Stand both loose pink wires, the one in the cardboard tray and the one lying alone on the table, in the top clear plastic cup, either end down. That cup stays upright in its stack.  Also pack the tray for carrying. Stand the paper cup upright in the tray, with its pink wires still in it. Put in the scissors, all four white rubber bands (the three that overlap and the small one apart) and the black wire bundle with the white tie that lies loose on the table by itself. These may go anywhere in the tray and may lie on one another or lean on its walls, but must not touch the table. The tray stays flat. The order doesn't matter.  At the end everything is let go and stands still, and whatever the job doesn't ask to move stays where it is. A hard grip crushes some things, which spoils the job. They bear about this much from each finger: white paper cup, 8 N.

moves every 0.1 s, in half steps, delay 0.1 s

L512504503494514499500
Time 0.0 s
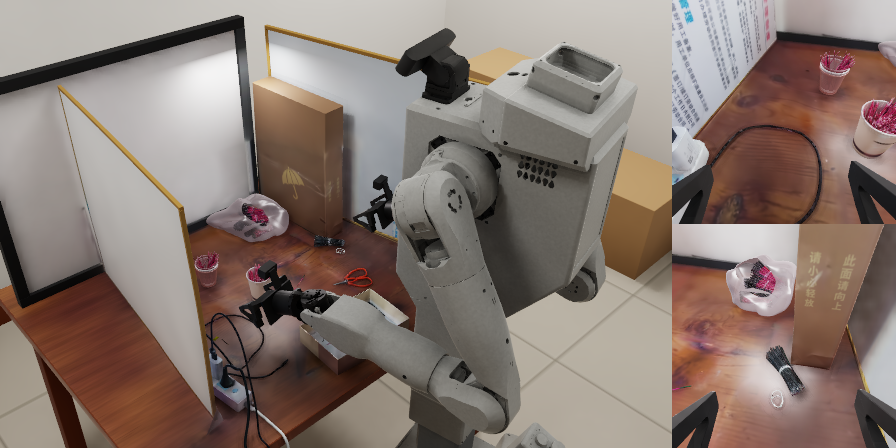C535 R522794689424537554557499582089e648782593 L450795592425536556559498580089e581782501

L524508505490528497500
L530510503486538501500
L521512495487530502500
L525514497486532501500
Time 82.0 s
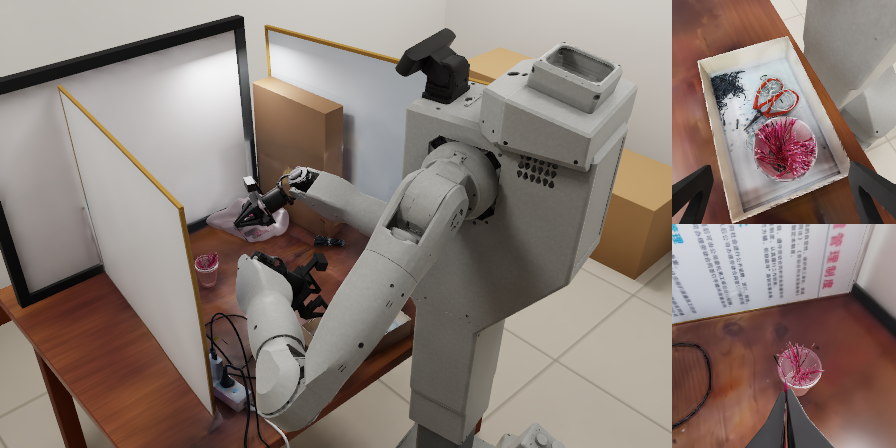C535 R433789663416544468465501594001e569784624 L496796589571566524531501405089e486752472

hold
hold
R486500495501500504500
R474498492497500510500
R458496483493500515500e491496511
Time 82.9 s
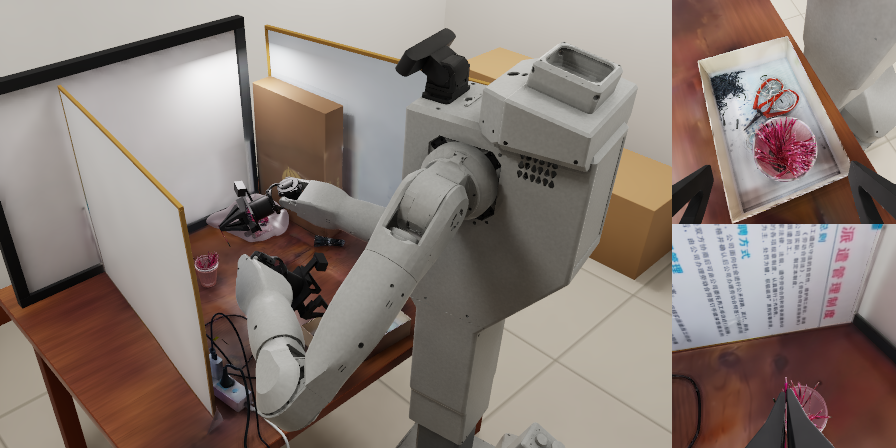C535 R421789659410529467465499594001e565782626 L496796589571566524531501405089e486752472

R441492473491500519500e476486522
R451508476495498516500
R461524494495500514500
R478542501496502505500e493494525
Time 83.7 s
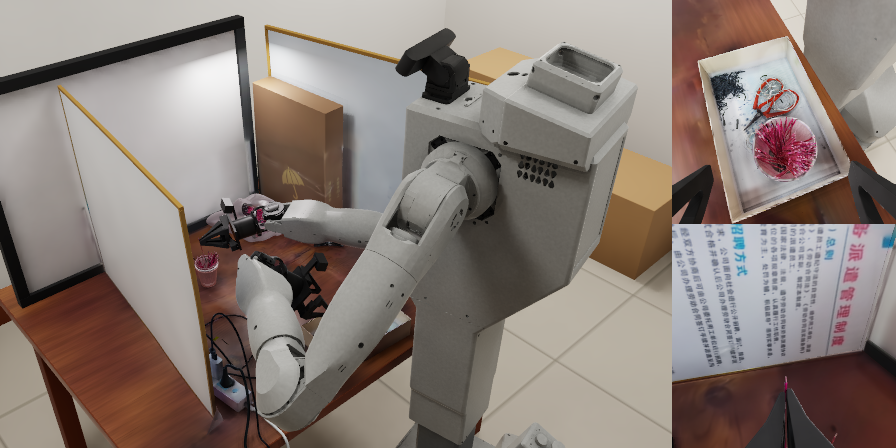C535 R409797653407515465465499594001e560779631 L496796589571566524531501405089e486752472

R501532502e506498525
R500530503e505498531
R502532506
R502528516
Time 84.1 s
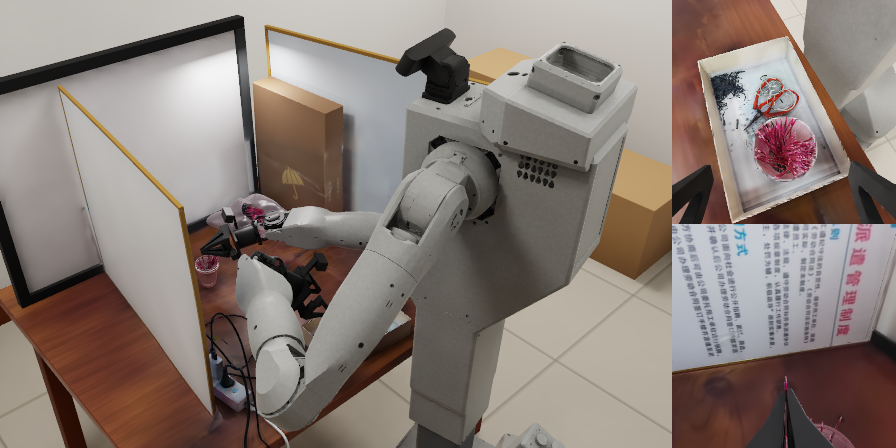C535 R409804653407515465465500594001e560779634 L496796589571566524531501405089e486752472

R501522509
R500510503498500501514e502498516
R500502503500500503513e503498515
R499498506501500502508
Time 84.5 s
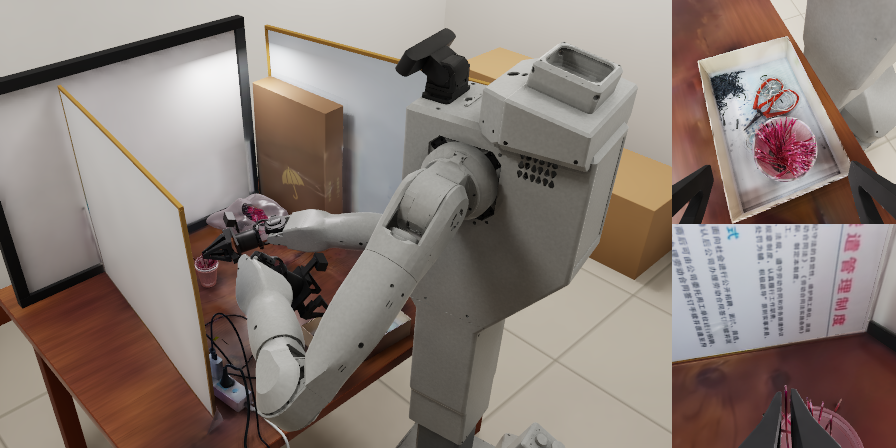C535 R409807653407514465465501594010e560779635 L496796589571566524531501405089e486752472

R501500509
R501502504
R501502504
hold
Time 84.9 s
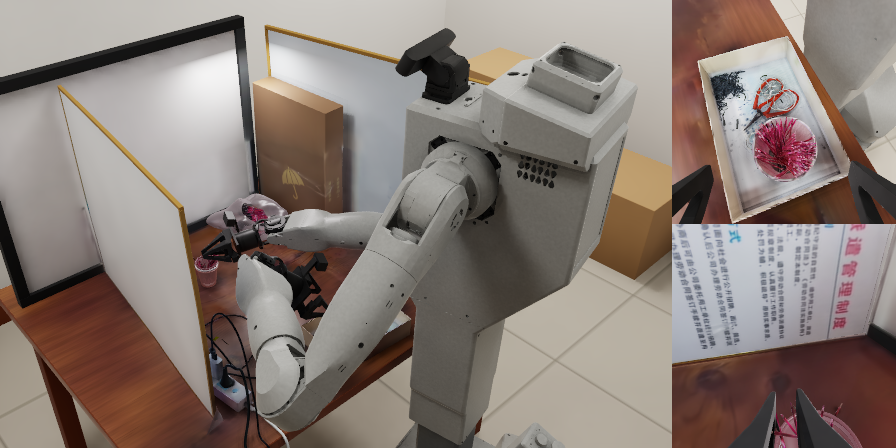C535 R409807653407514465465500594013e560779636 L496796589571566524531501405089e486752472

hold
hold
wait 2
R523490508505500496500
R547478513509502496500
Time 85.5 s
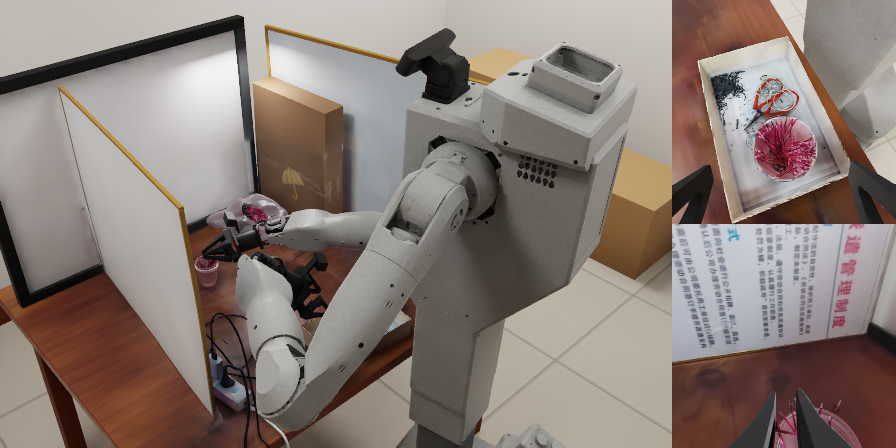C535 R410807654407515466465500594013e562779637 L496796589571566524531501405089e486752472

R573480519529510489500
R592508518545518480500
R596522507548520475500
R588520503546522474500
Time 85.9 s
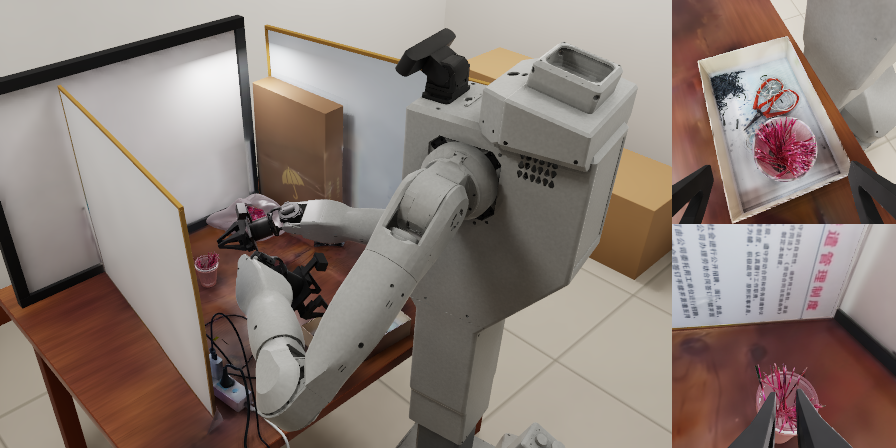C535 R422803659407530481474481595013e577785638 L496796589571566524531501405089e486752472

R584514506544526476500
R585510508543528474500
R600514519533532474540
R614518531521536475540
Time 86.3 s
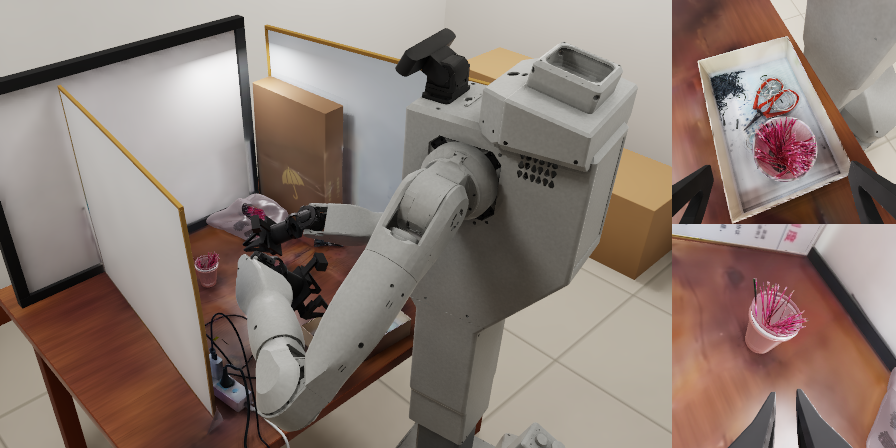C535 R441806662415551515488453588028e595790637 L496796589571566524531501405089e486752472

R623528544508536477539
R623536547496532481520
R618532550488528487509e568510444
R615528553482524488500e559508438
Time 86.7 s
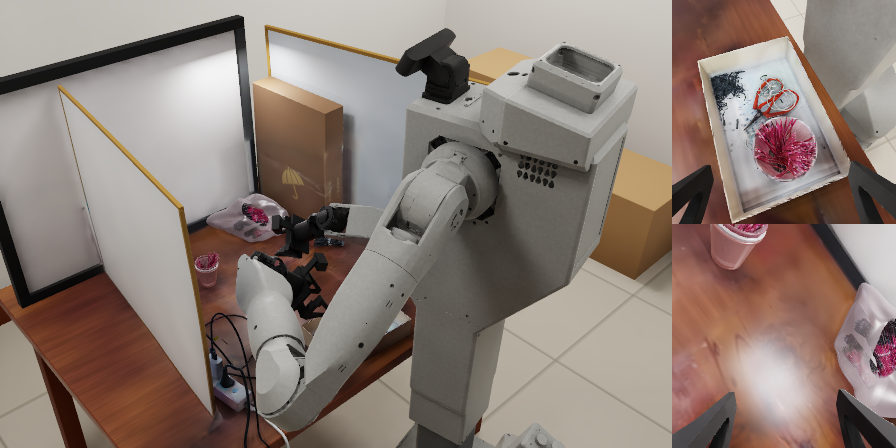C535 R466811675429561535503453588066e608791631 L496796589571566524531501405089e486752472

R611532548475524493500
R604532538472520496500
R606530544467518499500
R609530555467520502500e536498447
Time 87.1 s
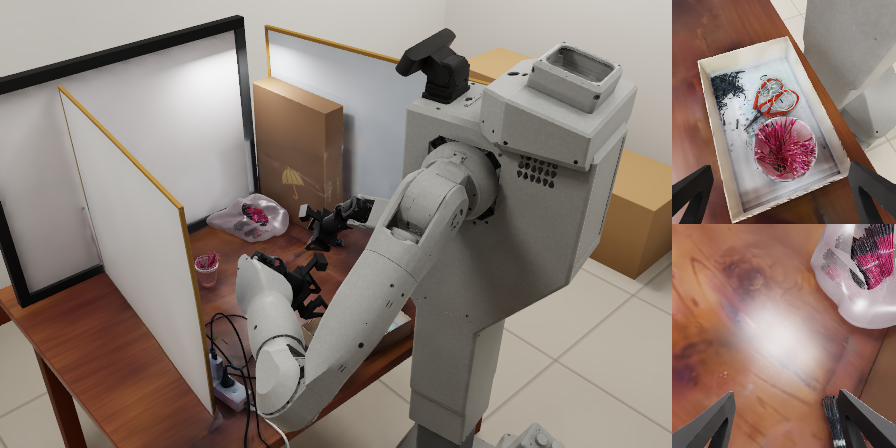C535 R487816686436570532516471594067e618792623 L496796589571566524531501405089e486752472

R608528560468520503500e526498444
R604530551466520507500
R575526525467512509500
R567520531476512508500
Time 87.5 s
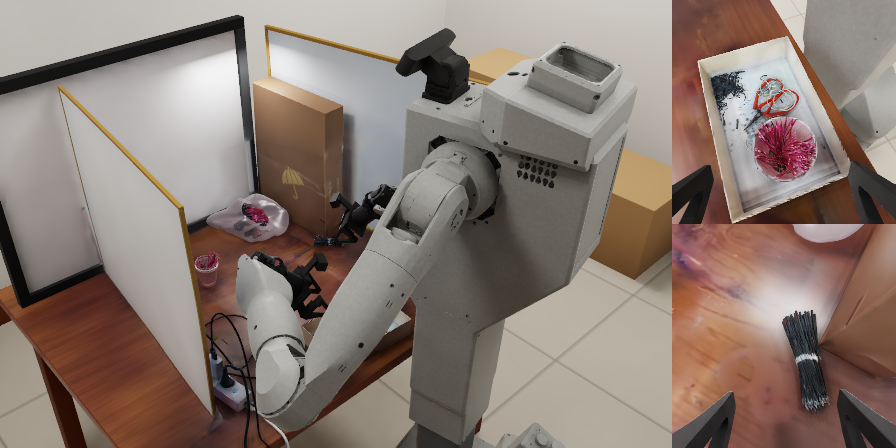C535 R508822699438574524529494595067e624791617 L496796589571566524531501405089e486752472

R535512517488506504500e497500482
R507504500e491502484
R489502485
R491500487
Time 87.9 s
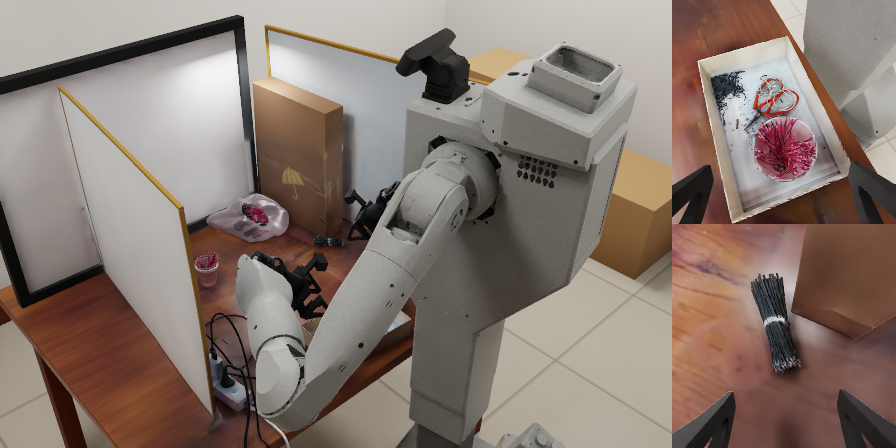C535 R514823702438575523533498594067e625791615 L496796589571566524531501405089e486752472

R496498495
hold
hold
R484510505502500506500
R468520511504500512500
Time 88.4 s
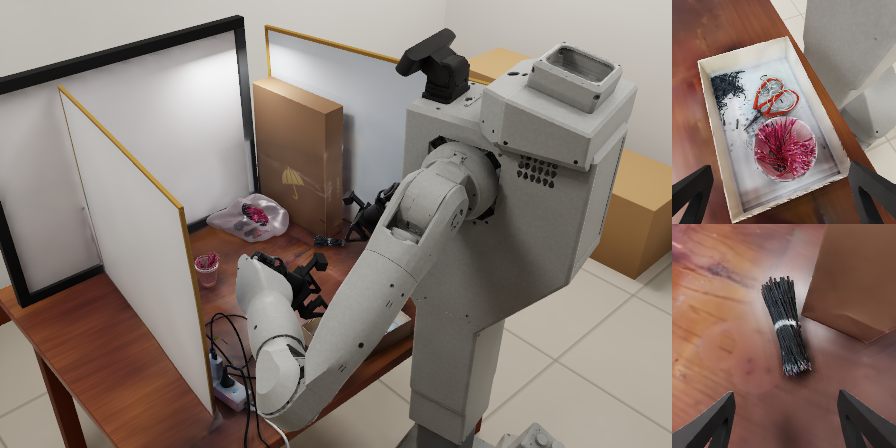C535 R512823701436573522532499595067e623791613 L496796589571566524531501405089e486752472

R452530515504500519500
R445532515506500523500
R458538513505502516500
R475544506501502509500
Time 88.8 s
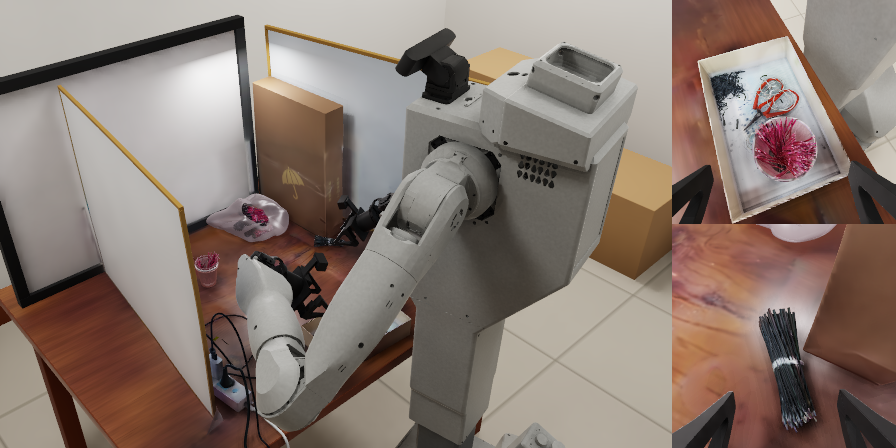C535 R503829704427564525531499595067e618792612 L496796589571566524531501405089e486752472

R490540503
R500532503
R501516502499500498495e507500510
R500504503500500500495e507500510
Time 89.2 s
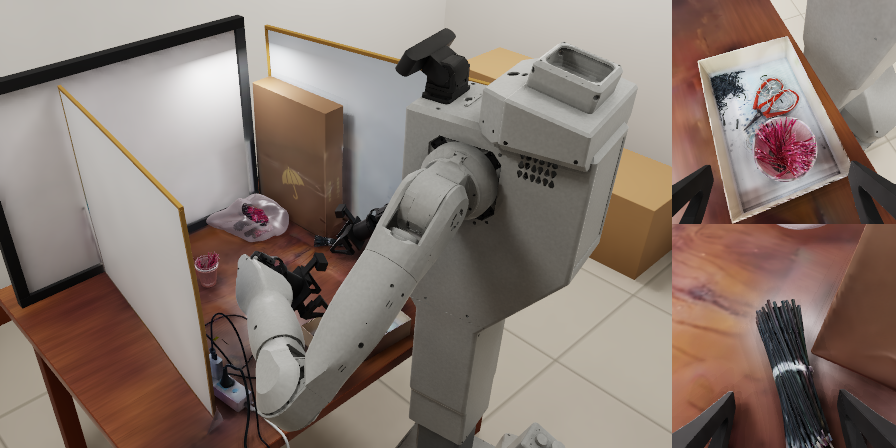C535 R501836705426562525532500595066e615792611 L496796589571566524531501405089e486752472

R500500503500500500490
R501502502500500500490
R500502500500500500490
R500502500500500500490
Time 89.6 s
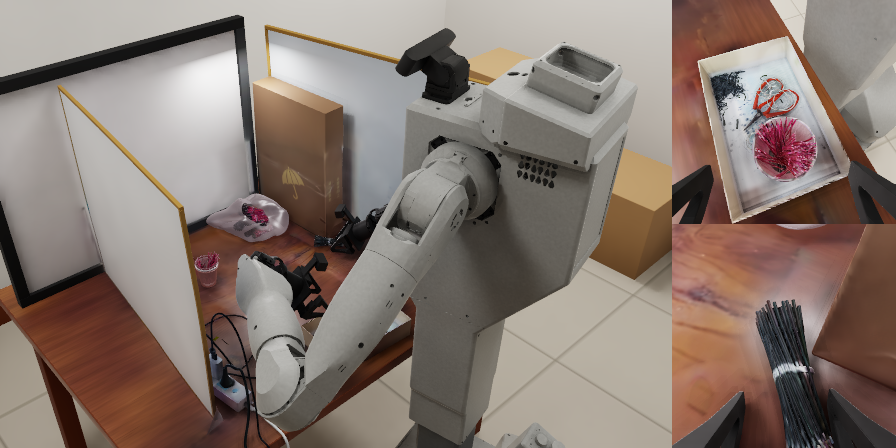C535 R501836705426562525532500595052e616792612 L496796589571566524531501405089e486752472

R500500500500500500490
R500502497500500500490
R502502499500500500490
R502502499500500500490
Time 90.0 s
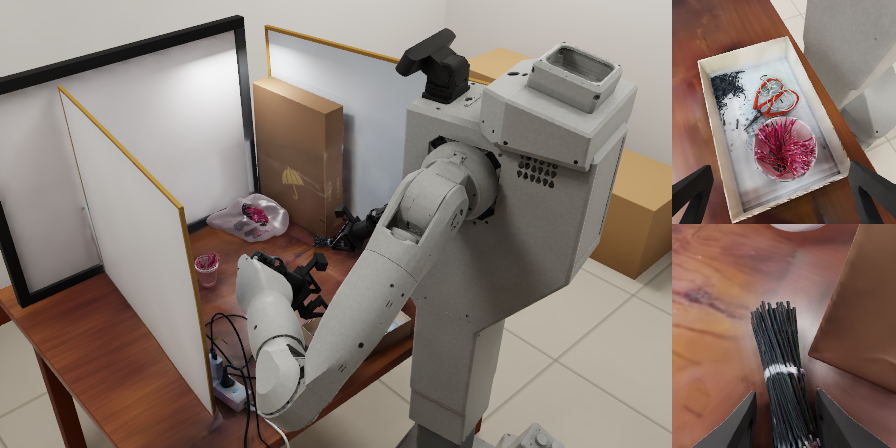C535 R501836705426562526533499595034e616792612 L496796589571566524531501405089e486752472

R500500500500500500490
R500500500500500500490
R500500500500500500490
R500500500500500500495
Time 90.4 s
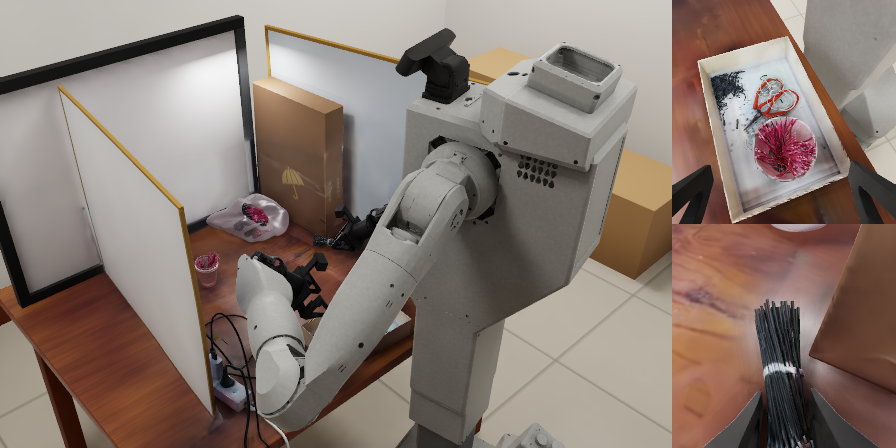C535 R501836705425561526532499595030e616792612 L496796589571566524531501405089e486752472

R500500500500500500495
R498480494500500500495
R497460490500500500505
R493446483
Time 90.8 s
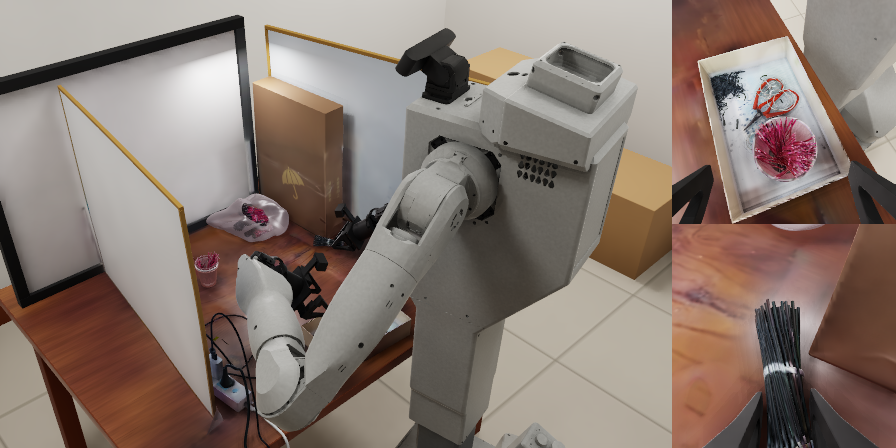C535 R501833705426562526533500594031e616792612 L496796589571566524531501405089e486752472

R488442477
R493466483
R499488491e508500501
Re507500507
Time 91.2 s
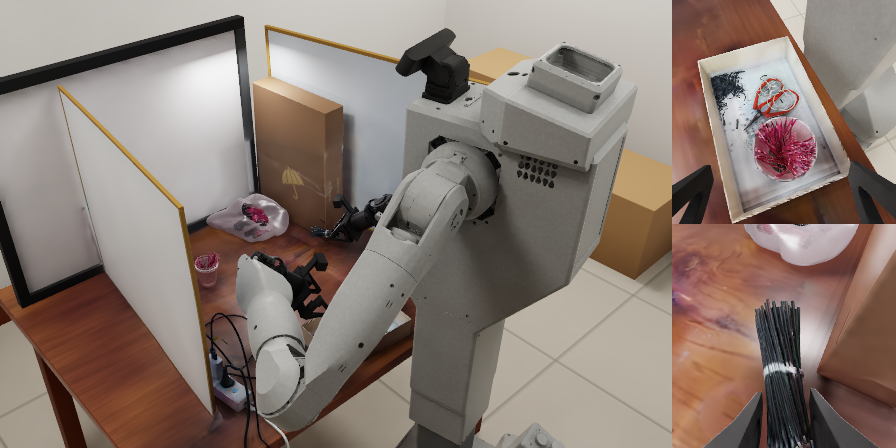C535 R499825702425561526532500595031e616792611 L496796589571566524531501405089e486752472

hold
hold
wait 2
R507480490502500496500
R515462477503498493500
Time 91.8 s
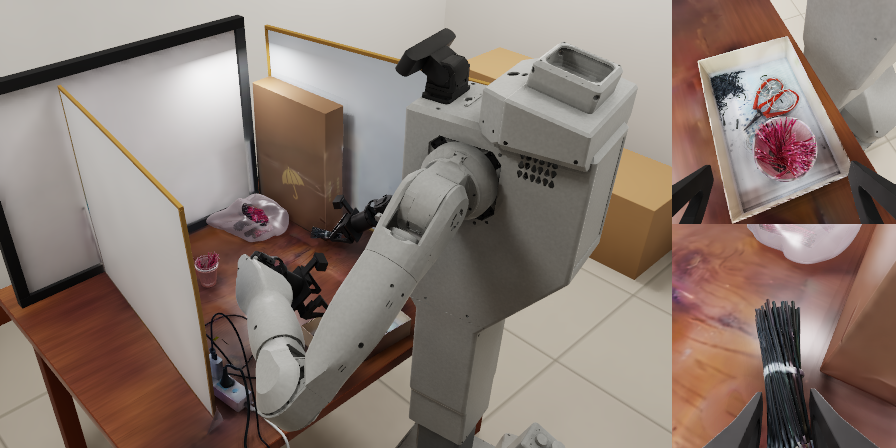C535 R500825701426562526532500595031e618792610 L496796589571566524531501405089e486752472

R538460440509494489500
R561474414514494482500
R576494393512494476500
R580502393512494476500
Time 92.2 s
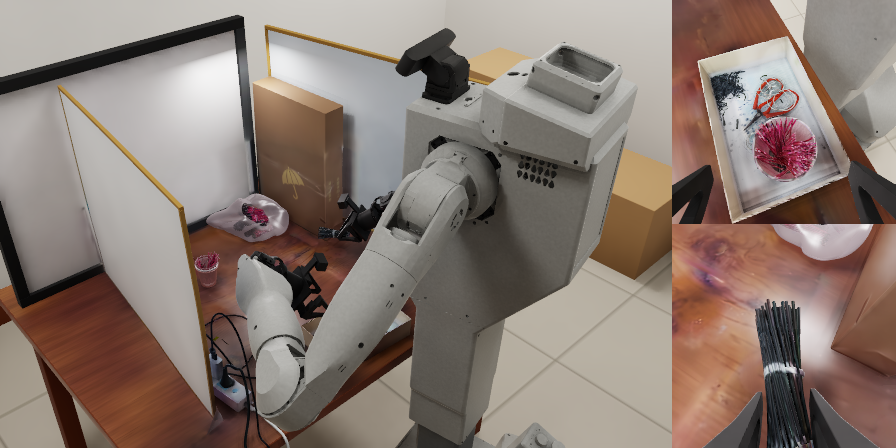C535 R509818686432568528528489595031e630789603 L496796589571566524531501405089e486752472

R575496396514494478500e580464427
R571488397513492481500e574460422
R558488386507488485500
R549490376503482488500
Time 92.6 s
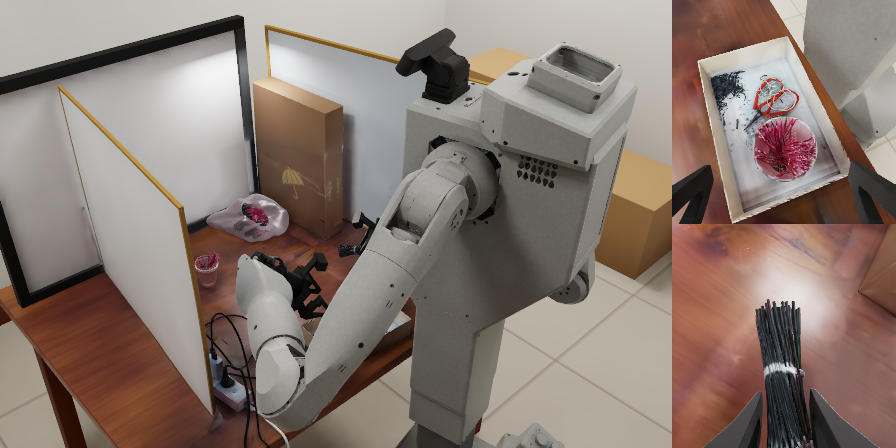C535 R523817665441574531520476595031e647782592 L496796589571566524531501405089e486752472

R534488379499472491500
R522486383495464494500e558464481
R500484391490456500500e533482501
R475476394480454507500
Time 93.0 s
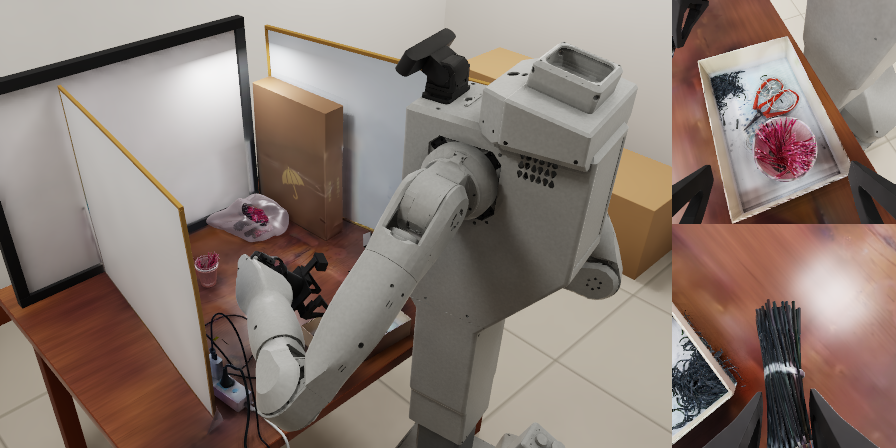C535 R528816643440578516499479598030e658776590 L496796589571566524531501405089e486752472

R463480394475450506500
R463484415480450502500e476528559
R465514439484460502500e463526531
R466544446484470502500
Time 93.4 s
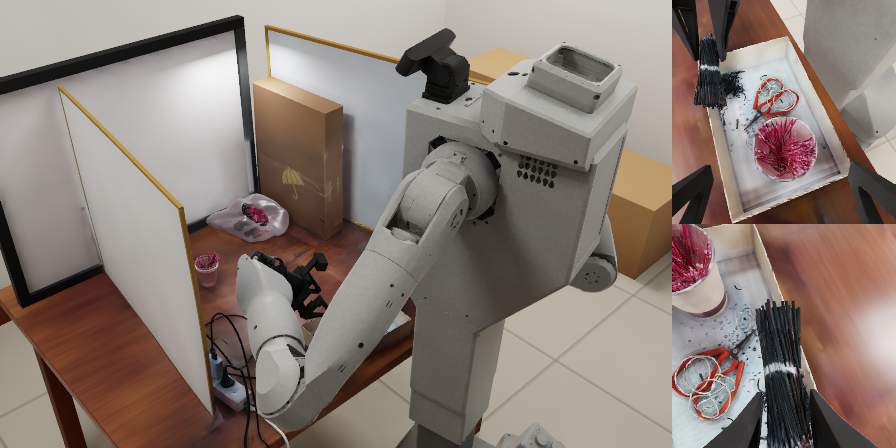C535 R521813620439576478462496592030e658779597 L496796589571566524531501405089e486752472

R481568470491484501500
R496578491
R501558502
R502536496
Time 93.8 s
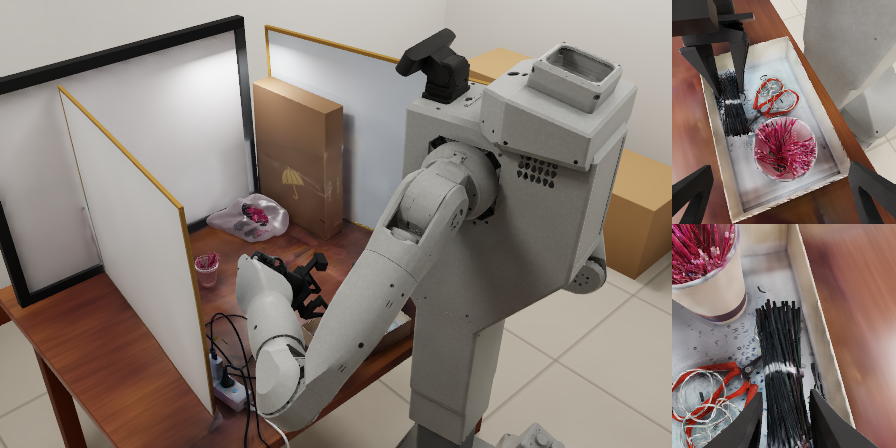C535 R518825617440575471455499589030e654781599 L496796589571566524531501405089e486752472

R496510495500500500515e494500485
R496500498500500500515
R497498500500502500510
hold
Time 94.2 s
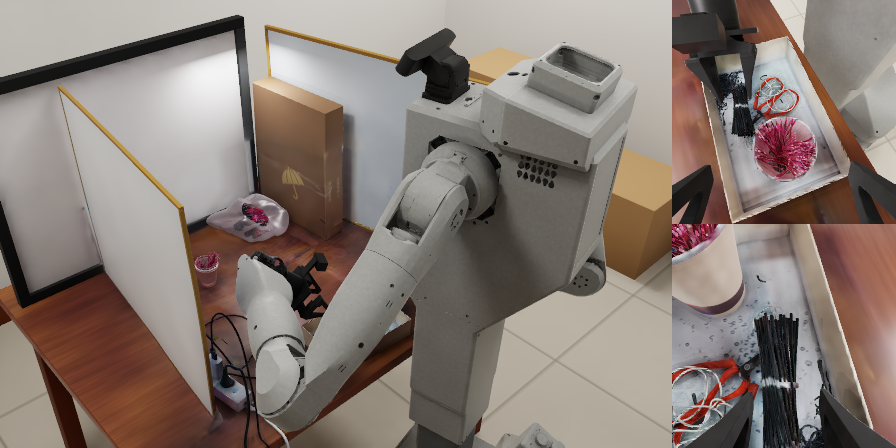C535 R518828616440575471456500590044e653781597 L496796589571566524531501405089e486752472

hold
hold
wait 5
R497476502
R496454505500500503500
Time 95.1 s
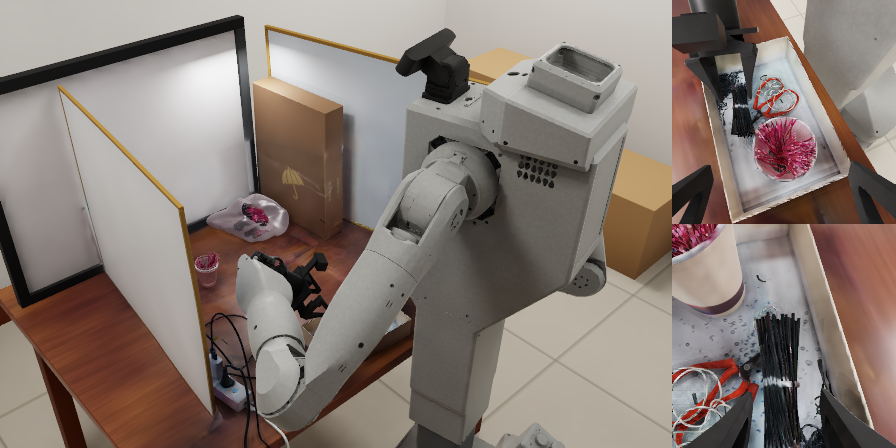C535 R518828616440575471456500590044e653781596 L496796589571566524531501405089e486752472

R477430526495508511500
R464422546492516516500
R447426563491522521540
R435428564490524527540
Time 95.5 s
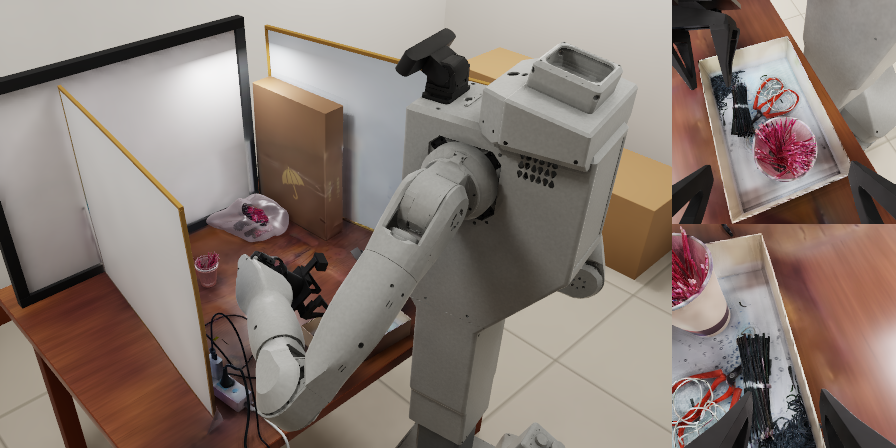C535 R515816623434570473463500593051e650782595 L496796589571566524531501405089e486752472

R433432571492528530531e433514459
R434436572492528530512
R443448558493522525500
R452458547495518521500
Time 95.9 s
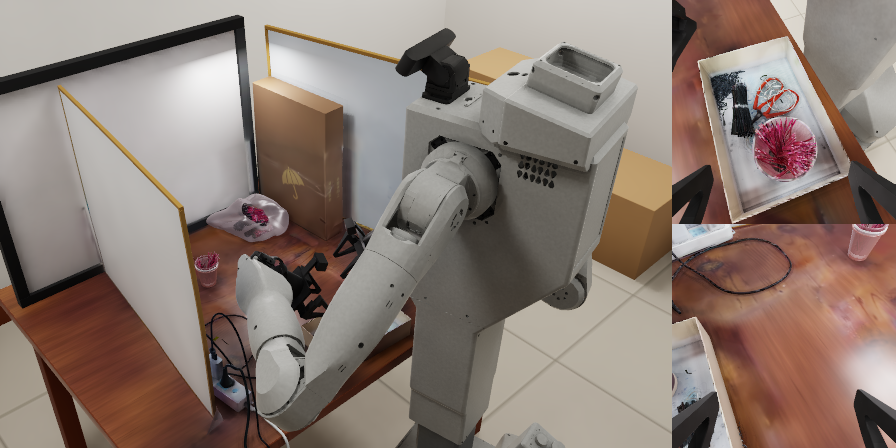C535 R502803637417554484481499598088e639784588 L496796589571566524531501405089e486752472

R473478524497510512500e484506509
R490494507e505504516
R502504499
hold
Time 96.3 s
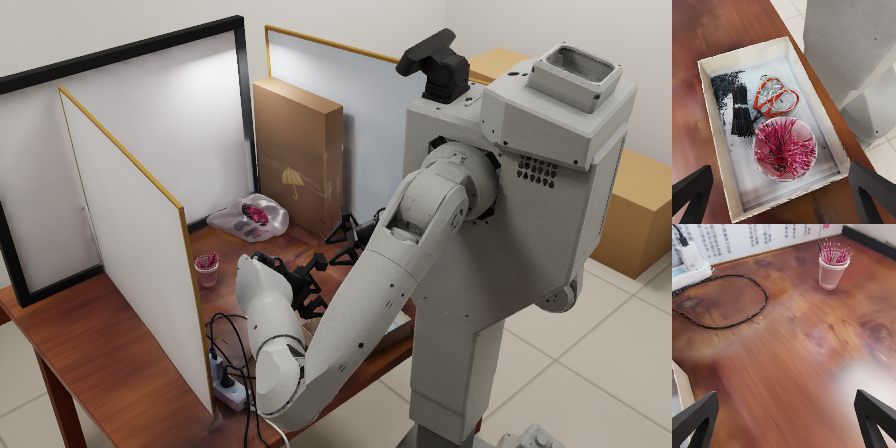C535 R497797643412546490488499599088e634785588 L496796589571566524531501405089e486752472

hold
hold
hold
hold
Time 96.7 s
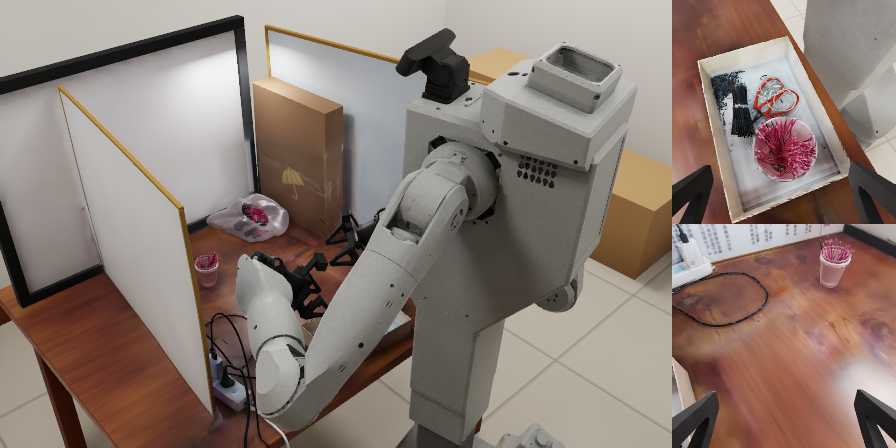C535 R497798643412547489487500599089e634785588 L496796589571566524531501405089e486752472

hold
hold
hold
hold
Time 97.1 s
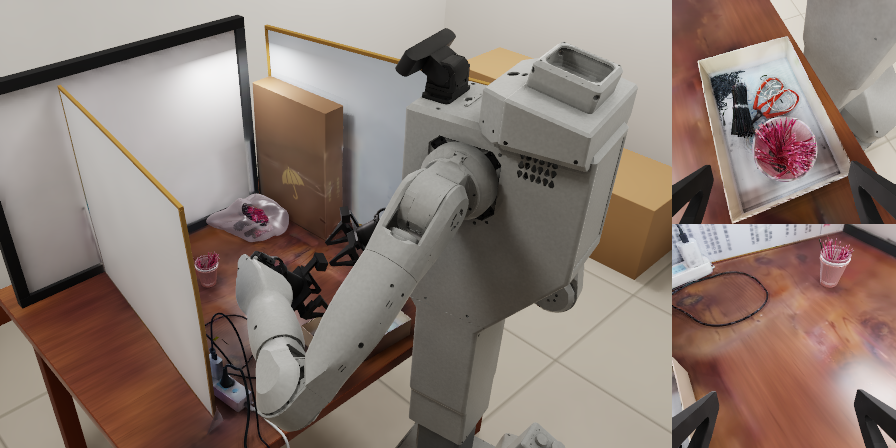C535 R497798643412547489488500599089e634785588 L496796589571566524531501405089e486752472

hold
hold
hold
hold
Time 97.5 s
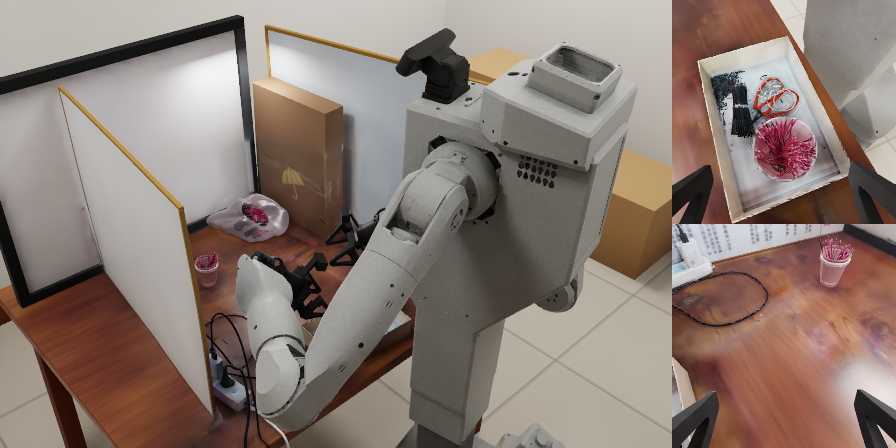C535 R497798643412547489488500599089e634785588 L496796589571566524531501405089e486752472

hold
hold
hold
hold
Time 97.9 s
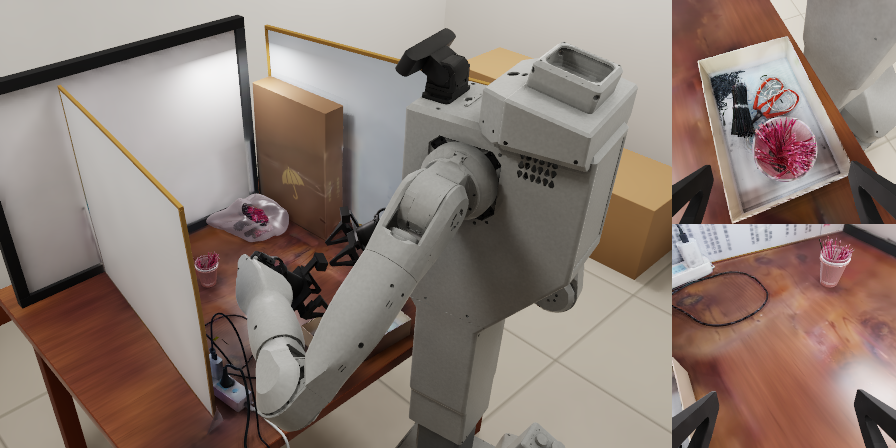C535 R497798643412547489488500599089e634785588 L496796589571566524531501405089e486752472

done
